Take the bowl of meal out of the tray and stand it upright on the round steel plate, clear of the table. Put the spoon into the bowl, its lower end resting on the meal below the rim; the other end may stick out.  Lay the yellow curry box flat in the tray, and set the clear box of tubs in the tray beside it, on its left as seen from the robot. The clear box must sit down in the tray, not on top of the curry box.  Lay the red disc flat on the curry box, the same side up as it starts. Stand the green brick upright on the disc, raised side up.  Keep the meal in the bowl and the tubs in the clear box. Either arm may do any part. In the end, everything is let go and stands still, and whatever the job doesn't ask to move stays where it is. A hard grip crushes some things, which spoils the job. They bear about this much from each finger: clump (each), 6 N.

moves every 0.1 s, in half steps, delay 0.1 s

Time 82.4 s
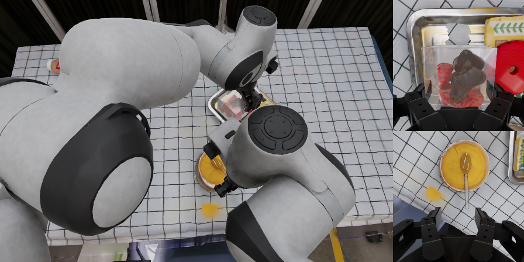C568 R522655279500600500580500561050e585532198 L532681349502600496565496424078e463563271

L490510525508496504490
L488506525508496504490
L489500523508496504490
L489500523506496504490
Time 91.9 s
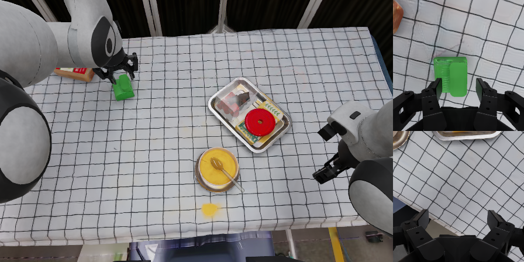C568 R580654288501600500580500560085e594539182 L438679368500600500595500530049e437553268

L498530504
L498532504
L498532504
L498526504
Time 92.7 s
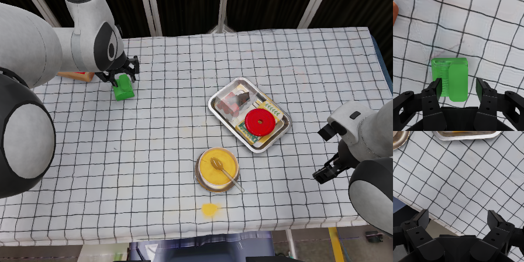C568 R580654288501600500580500560085e594539182 L438682368500600500595500530049e437555270

L498514506
L498514506
L498510506
L498506506
L498500506
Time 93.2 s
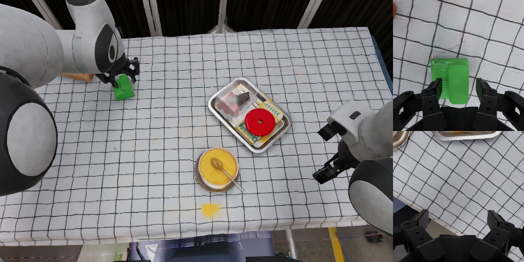C568 R580654288501600500580500560085e594539182 L438684368500600500595500530049e437555270

L500498504
hold
hold
hold
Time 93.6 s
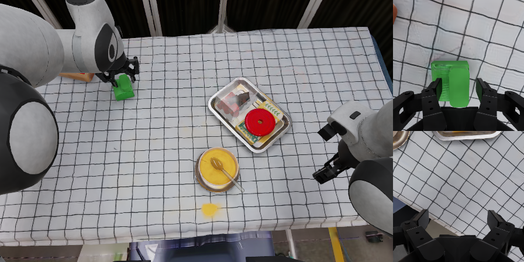C568 R580654288501600500580500560085e594539182 L438684369500600500595500530049e437556271

hold
L500500498500500502460
L500500498500500502460
L500500498500500500460
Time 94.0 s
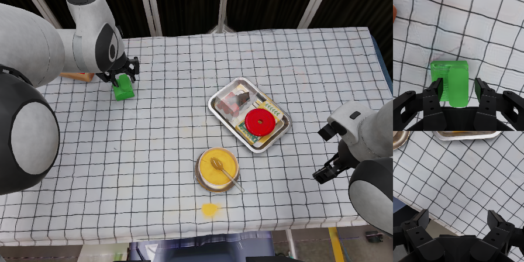C568 R580654288501600500580500560085e594539182 L438684369500600500595500530041e437556271

L500500498500500500464
L498500498500500500474
L498500498498500500479
L498500498498500500479
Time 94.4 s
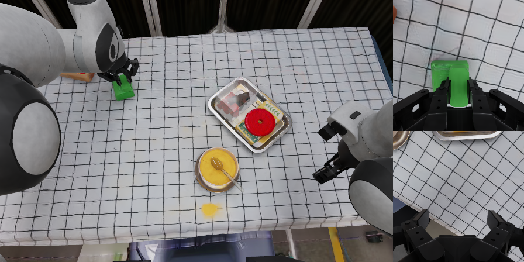C568 R580654288501600500580500560085e594539182 L438684369500600500595500530021e437556271

L498500498498500500479
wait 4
L500486498
L500472498
L504452498
L508432499
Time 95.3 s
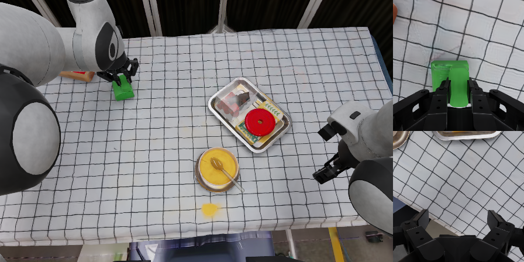C568 R580654288501600499580500560085e594539182 L438683369500600499595500530021e437555270

L541414487
L572404476
L596416466
L607432459
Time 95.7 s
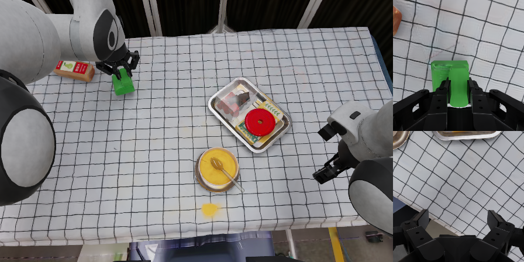C568 R580654288501600499580500560085e594539182 L442674370500600499596501529021e439552267

L605450452
L573468458
L567474458502494500490
L569476458502494500490
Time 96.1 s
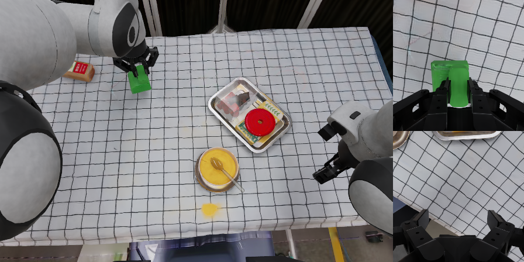C568 R580654288501600499580500560085e594539182 L457667366500600499596500528021e444548263

L581474455502494500490
L564476462502494500490
L571474460
L573474460
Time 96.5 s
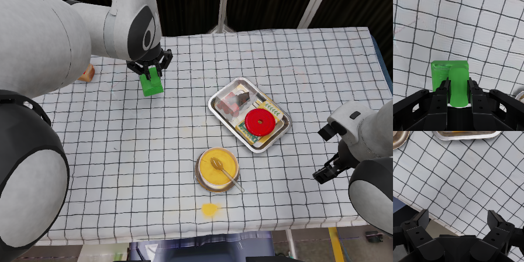C568 R580654288501600499580500560085e594539182 L467666363500600499596500528021e447547261

L581472457
L563476462
L566474462
L569474460
